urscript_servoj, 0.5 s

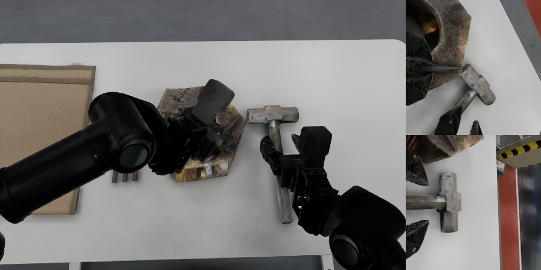R joints -2 -38 24 -113 -55 29 -36, 511 -212 59, 82 5 -57, 3 -100 -4, 54. L joints -58 24 -70 -92 80 50 31, 511 -73 88, 46 -43 -77, -67 -74 1, 13. Camera 149 -4 864, 42 -3 -91, -2 -100 2
servoj([-0.0349, -0.6561, 0.4262, -1.9742, -0.9592, 0.5147, -0.6312]) # right
rq_move(108) # right
servoj([-1.0080, 0.4143, -1.2258, -1.6133, 1.4003, 0.8784, 0.5438]) # left
rq_move(220) # left

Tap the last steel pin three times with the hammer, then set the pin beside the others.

servoj([-0.0481, -0.6314, 0.4444, -1.9576, -0.9071, 0.5408, -0.6440]) # right
rq_move(104) # right
servoj([-1.0041, 0.4107, -1.2360, -1.6024, 1.3853, 0.8720, 0.5375]) # left
rq_move(255) # left
